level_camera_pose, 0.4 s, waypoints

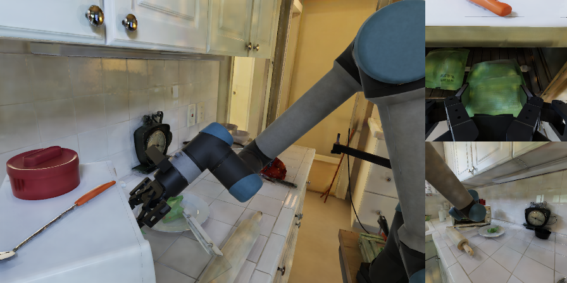R -171 357 501, -69 62 -38, -48 1 88, 67. Camera 469, 2 31 95, 100 -6 0
R457589375431562462452501588067

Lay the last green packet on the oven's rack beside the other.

R451590372431561462452500588027
